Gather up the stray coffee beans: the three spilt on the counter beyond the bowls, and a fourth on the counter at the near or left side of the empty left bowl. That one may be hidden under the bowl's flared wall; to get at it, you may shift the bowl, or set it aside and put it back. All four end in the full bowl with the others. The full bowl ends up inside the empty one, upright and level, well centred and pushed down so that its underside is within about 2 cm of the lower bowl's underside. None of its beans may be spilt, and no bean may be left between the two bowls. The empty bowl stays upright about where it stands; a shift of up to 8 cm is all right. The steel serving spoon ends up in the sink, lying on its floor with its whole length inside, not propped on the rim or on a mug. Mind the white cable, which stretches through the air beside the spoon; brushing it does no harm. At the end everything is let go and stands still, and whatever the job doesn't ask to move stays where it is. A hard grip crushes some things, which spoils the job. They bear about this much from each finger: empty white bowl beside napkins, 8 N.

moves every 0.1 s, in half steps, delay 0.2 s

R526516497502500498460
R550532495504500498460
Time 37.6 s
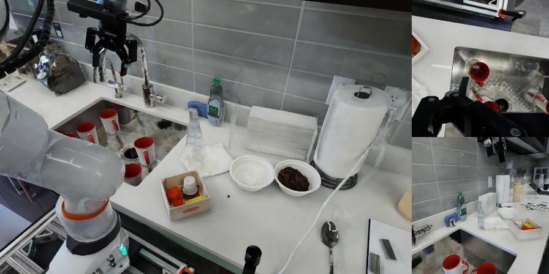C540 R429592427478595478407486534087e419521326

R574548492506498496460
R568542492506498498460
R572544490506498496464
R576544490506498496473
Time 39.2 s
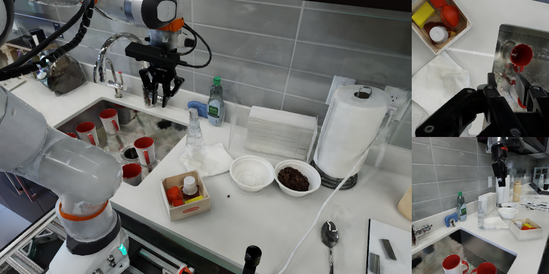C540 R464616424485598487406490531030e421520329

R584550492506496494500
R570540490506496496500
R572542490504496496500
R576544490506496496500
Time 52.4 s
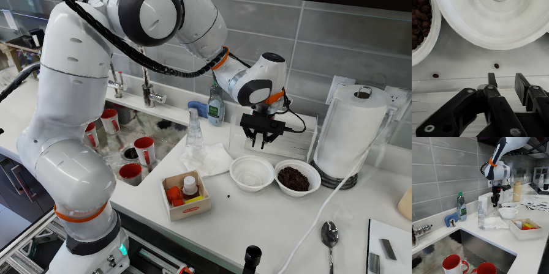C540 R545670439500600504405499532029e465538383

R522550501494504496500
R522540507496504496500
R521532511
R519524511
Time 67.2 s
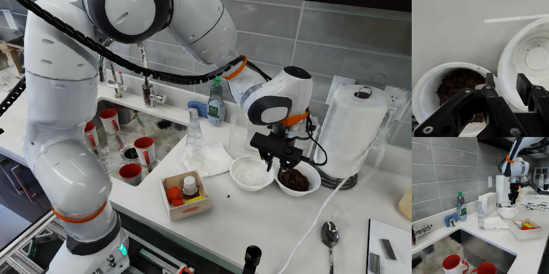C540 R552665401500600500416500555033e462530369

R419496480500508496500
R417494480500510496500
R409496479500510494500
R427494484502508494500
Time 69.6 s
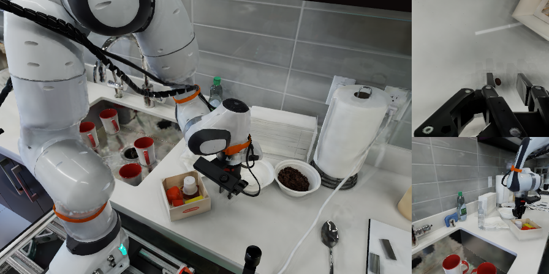C540 R516684394498600500423499564033e456527367

R516512501
R516510503
R516508503
R514508501
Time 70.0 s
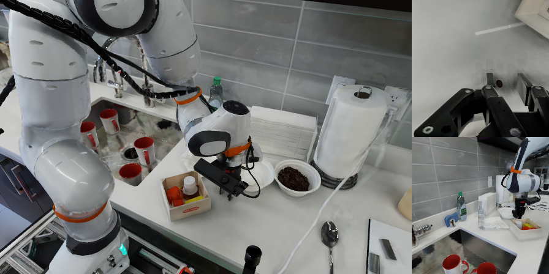C540 R516685394498600500423499564033e457528369

R512508501
R508508500
R504504500
hold
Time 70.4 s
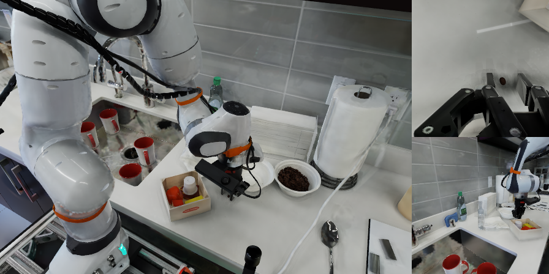C540 R518686394500600500423500564033e458528369

hold
hold
hold
R498498500500500500467
R498498500500500500466
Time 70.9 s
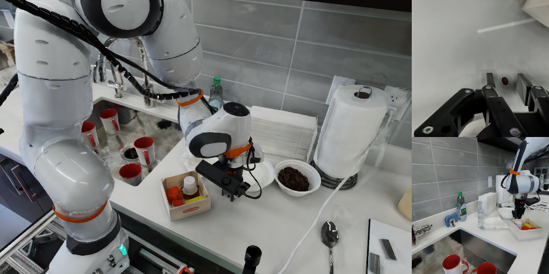C540 R518687394500600500423500564033e458529370

R498498500500500500470
R496500500500500500479
R496500500500500500488
R496500500500500500493
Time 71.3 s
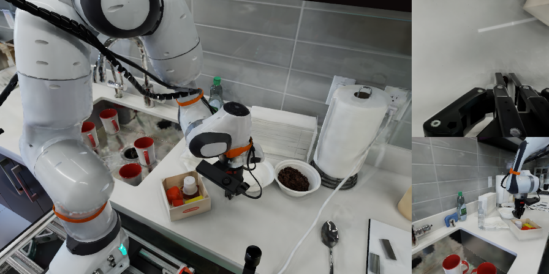C540 R518687394500600500423500564009e458529370

R496500500500500500493
R496500498500500500493
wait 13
R496456500500504500493
R492412496500508500493
R496376498500522500493
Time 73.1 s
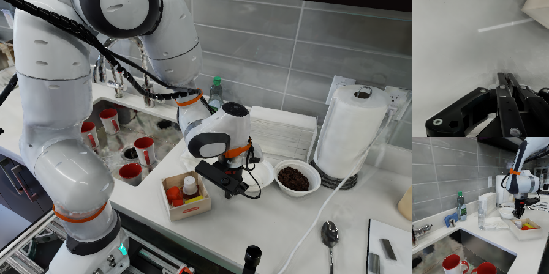C540 R518686394500600500423500564007e457528369

R498352500502534500493
R526378507504538500493
R555416511504538500493
R573452510500534500493
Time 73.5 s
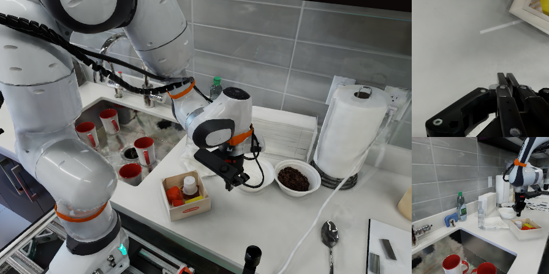C540 R518673394501600499429501571007e450523361

R593478515496534502493
R607490518494534502493
R615498520494534502493
R621502520494534502493
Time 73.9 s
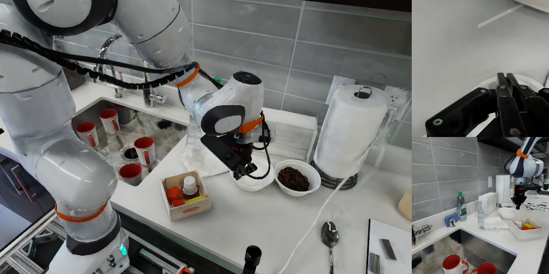C540 R527664397501600503443498582007e448522356

R625504517492534502493
R623504517492534502493
R625504517492534502493
R625504519494534502493
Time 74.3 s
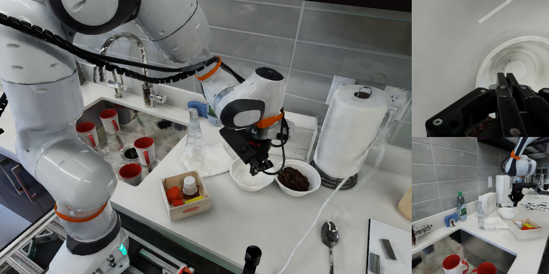C540 R539663400501600503455498589007e453525363

R623506519494532502493
R623514519494534502493
R619520520494532502493
R609524520494530502493
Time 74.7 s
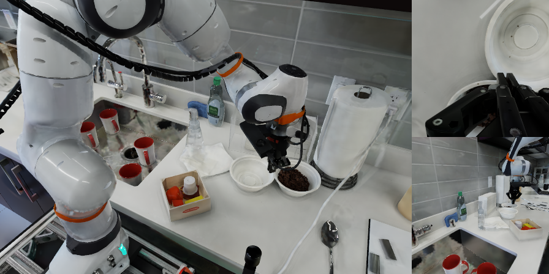C540 R553663402501600502469498595007e461530370

R591522517494524502493
R575530514496522502493
R561532513496520502493
R551534509498518502493
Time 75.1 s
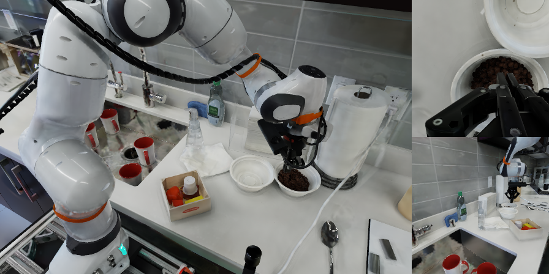C540 R565665405501600501481499598007e468536376

R543530510498516502493
R538526508498514502493
R534522508498514502493
R534520508498512502493
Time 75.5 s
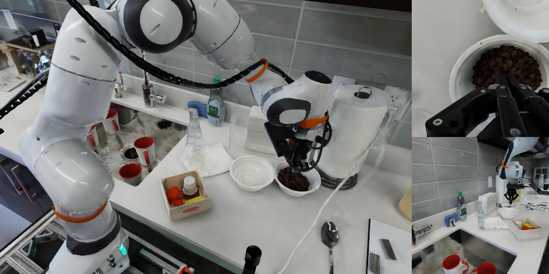C540 R570670405501600501488499599007e472541380

R532518508498512502493
R532518508498512502493
R528514506498510502493
R524510507498508502493
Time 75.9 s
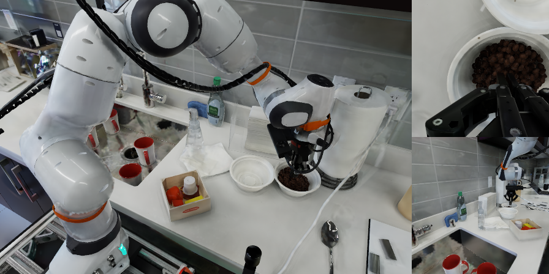C540 R572672406501600500493500600007e474543381

R520506505498506502493
R518504505
R516502505
R516502505
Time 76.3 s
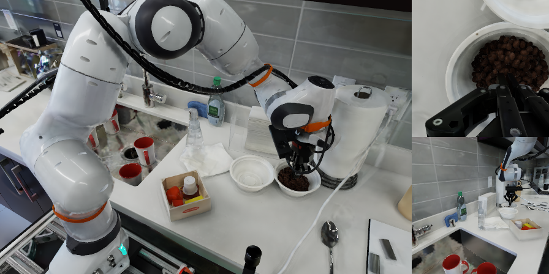C540 R573673406501600500494500600007e475545382

R514502503
R512504501
R506504500
hold
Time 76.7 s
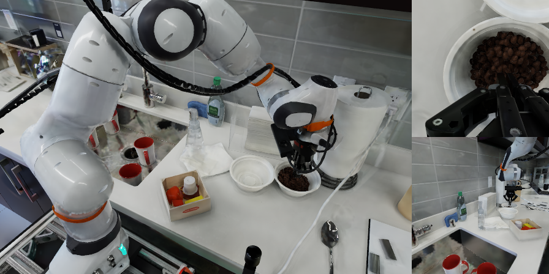C540 R575673407500600500496500600007e476546382

hold
hold
R498496498
R498496498
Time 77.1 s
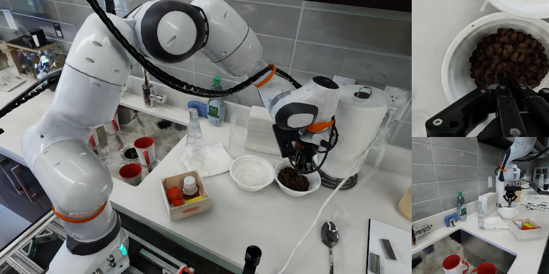C540 R576674407500600499496501600007e477547383

R498496498
R498496498
R498496498
R498496498
R498496498
R498496498
R498496498
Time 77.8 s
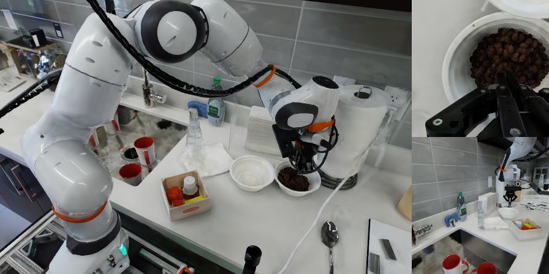C540 R576674407500600499496501600007e477547383

R498496498
R498496498
hold
R496500498
R496500498
R496502498
R496502498
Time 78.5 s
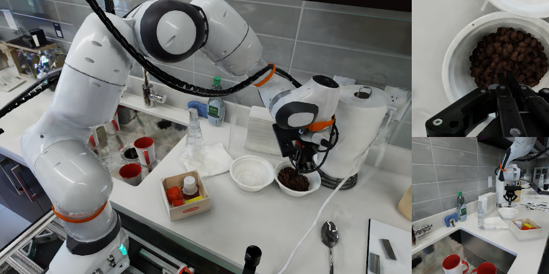C540 R576674407500600499496501600007e477547383

R496502498500500500523
R498500498500500500523
R500500500502500500522
R500498500502500500514
R500500500502500500505
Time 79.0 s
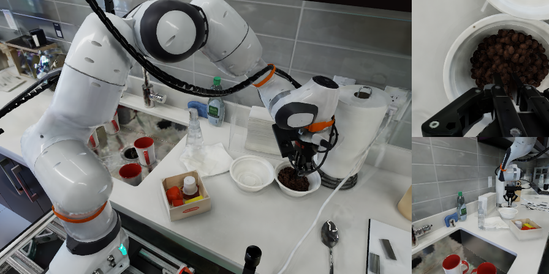C540 R575674407500600499496501600020e477546383

hold
hold
hold
hold
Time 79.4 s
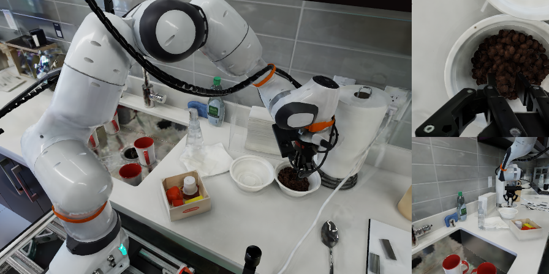C540 R575674406500600499496501600030e477546382

R502500504
hold
R502500504
R497484490510508497500
R493468478520518497500
R486462461530526494500
R479460449534530494500
R471472441534532494500
R465484438534532494500
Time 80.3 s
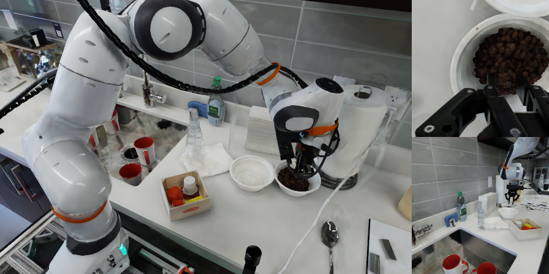C540 R575671403501600509506491599030e476543378

R463494440534532494500
R465500442532530494500
R472500455522522495500
R480510471516516495500
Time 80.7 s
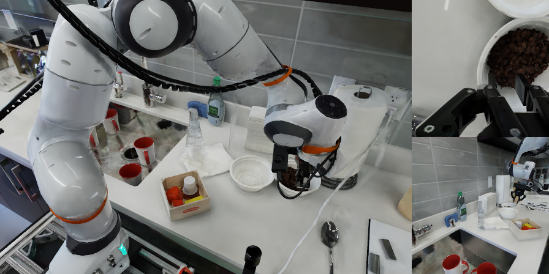C540 R572669395507596526523473594030e473537369

R487520487512512495500
R494520494508508496500
R500524498
R504524500
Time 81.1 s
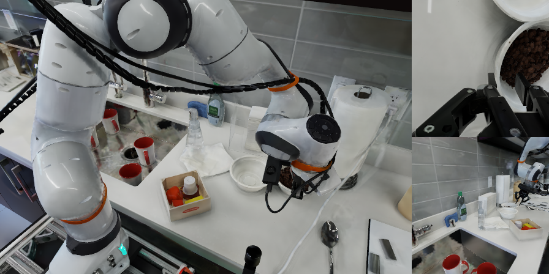C540 R568670390511593536531463587030e472534364

R508526502
R510532501
R512536499
R514538499
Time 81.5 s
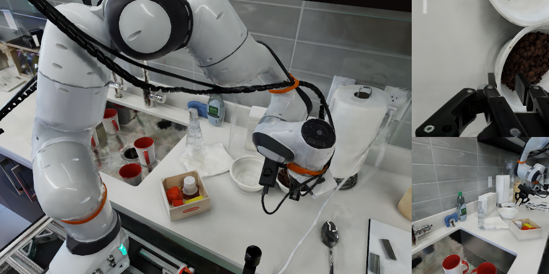C540 R568671391512592537531461587030e473535364

R516534497
R518526497
R520520497
R520516497
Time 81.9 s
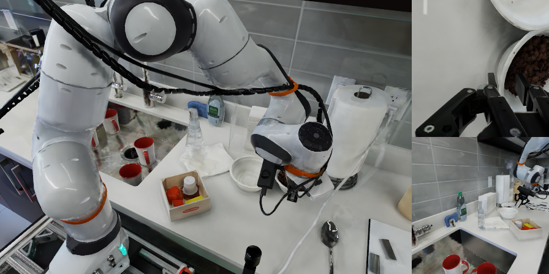C540 R567674392512592537531462587030e474536365

R522516497
R520516497
R518516497
R512512497
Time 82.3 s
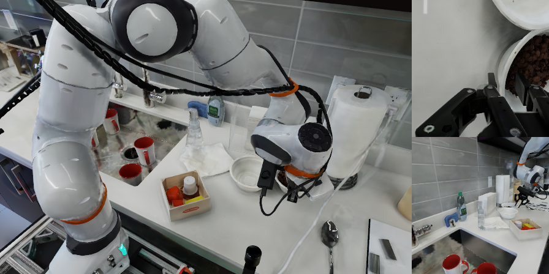C540 R568674391512592536531462587030e475536365

R508508498
R504502500
hold
R498496500
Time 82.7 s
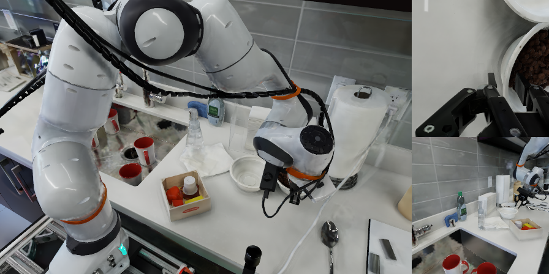C540 R569677391512593535531463587030e476538366

R498496500
R496496500
R496496498
R496496498
R496496498
R496496498
R496496500
R496496500
R496496498
R496496500
R496496498
R496498498
R496498498
R496500498
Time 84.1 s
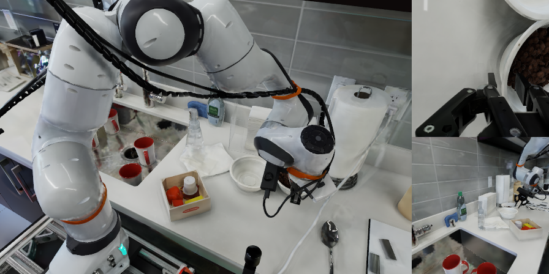C540 R570676391513593535531462587030e476538366

hold
hold
hold
R500500500500500500470
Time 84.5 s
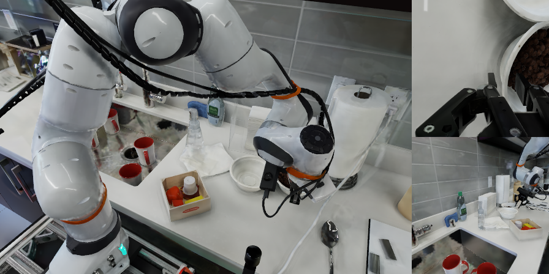C540 R569676391513593536531462587030e476538366

R500500500500500500470
R500500500500500500473
R500500500500500500483
R500502500498500500490
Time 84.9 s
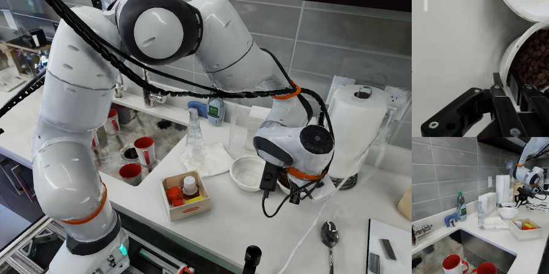C540 R569676391513593536531462587014e476538366

R500502500498500500490
R500502500498500500490
hold
hold
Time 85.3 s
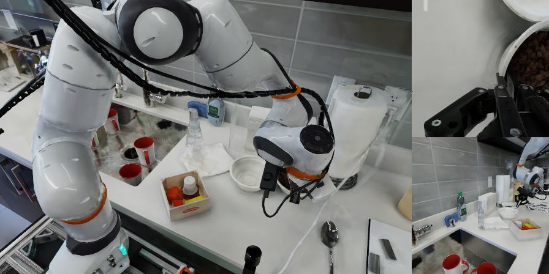C540 R569676391513593536531462587010e476538366

hold
hold
hold
hold
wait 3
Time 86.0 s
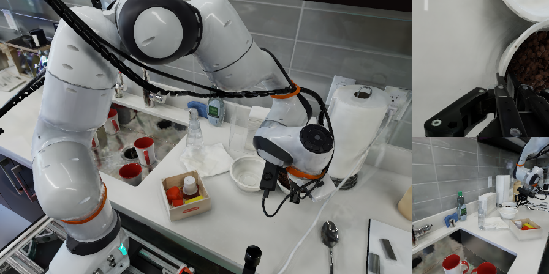C540 R569676391513593535531463587010e476537366

R504484498
R506468498
R504436500
R498406504
R481392511
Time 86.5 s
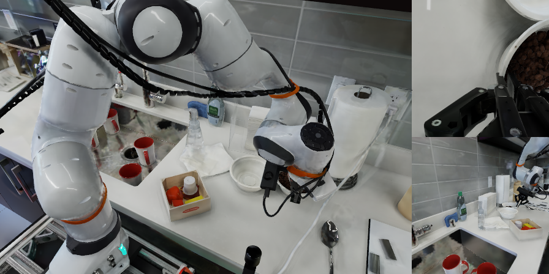C540 R570674390513594533531465588010e474536366

R461390514508500502490
R429418516508500504490
R405444517506498504490
R407468515506498504490
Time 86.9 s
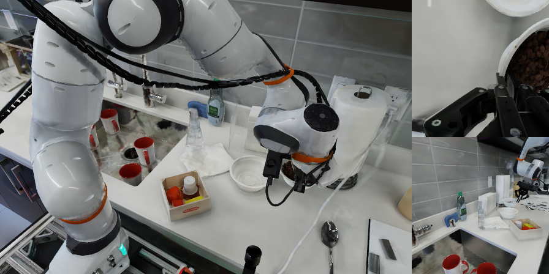C540 R570663391514593533531465588010e468532364

R403480515
R405484513
R415484513
R415482517
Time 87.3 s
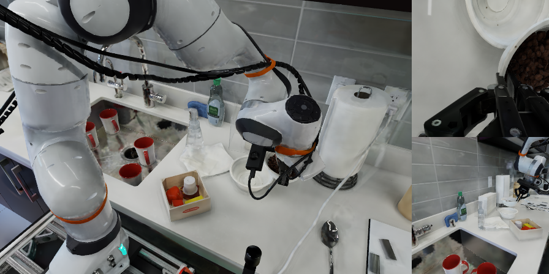C540 R557660393512593534531464588010e459526359

R421480516
R427478516
R439478515
R451484515
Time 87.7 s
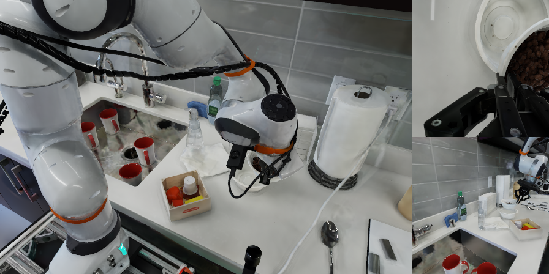C540 R544660394511594534531465588010e453523356

R463490512
R473494511
R481496511
R485496513
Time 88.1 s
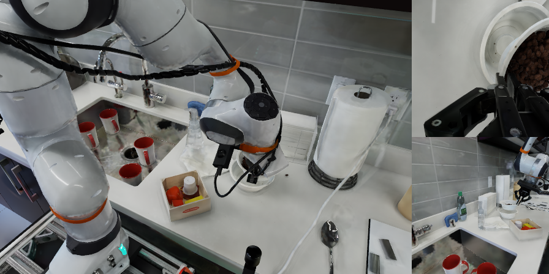C540 R537660395511594534530465588010e448521353

R487494513
R487494513
R489494513504500496490
R495490510504500496490
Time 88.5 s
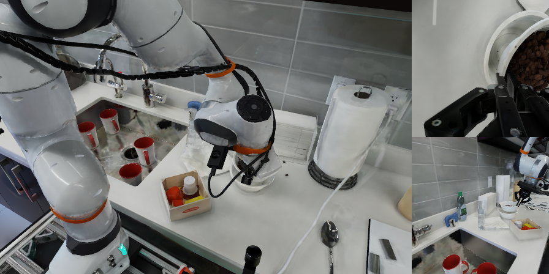C540 R533662395511594533532465588010e447521353

R499488510506498496490
R503486510506500496490
R505484510506500496490
R505484510506498496490
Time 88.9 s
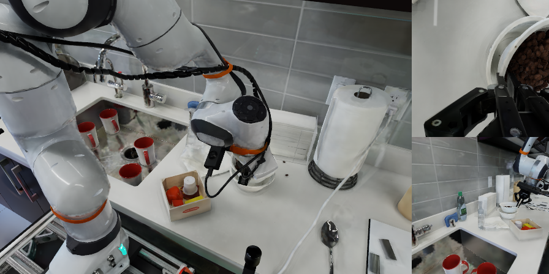C540 R532663395511594533532465588010e447521354

R505484510506498496490
R504486508
R504490504
R502496500
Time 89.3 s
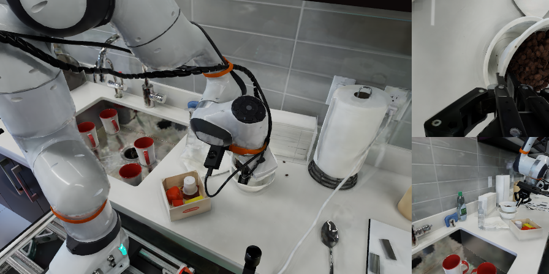C540 R532661396512593535531463587010e446521353

R502500498
R500502496
hold
hold
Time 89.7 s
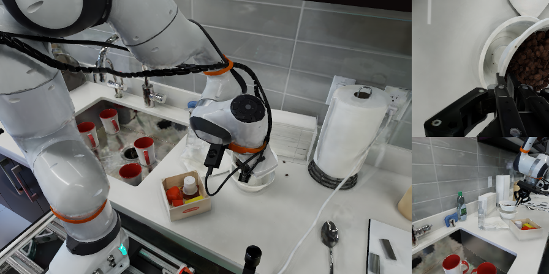C540 R532660397513593536531462587009e446521353

hold
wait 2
R500518502
R500532504
R500542504
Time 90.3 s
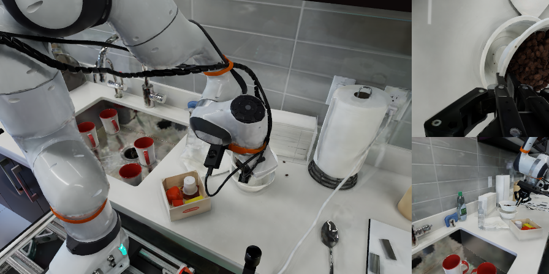C540 R532661396513593536531462587009e446521353

R504548504
R508546504
R514540505
R518534505
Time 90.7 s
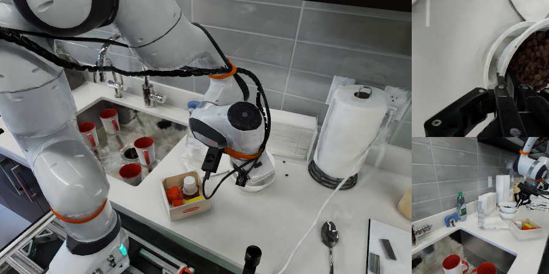C540 R530665397512592537531461587009e448522355

R518532505
R518530505
R518530505
R516526503
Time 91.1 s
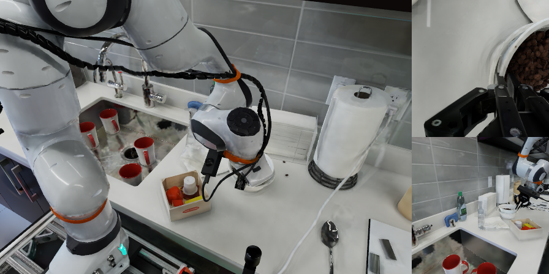C540 R530668397512592537531461587009e451523358

R516520503
R516516503
R516512503
R516510503
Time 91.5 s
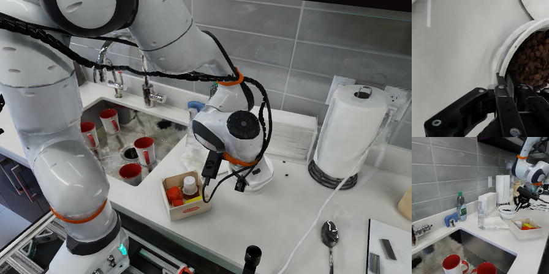C540 R530670397512592537531461587009e452524359

R516510503
R512510501
R508508502
R504506502
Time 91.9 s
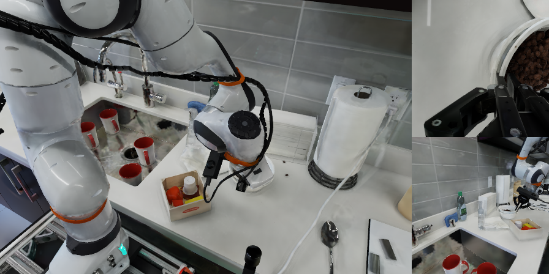C540 R532671397512592536531462587009e453524360

R502504502
hold
R498504500
R498504500
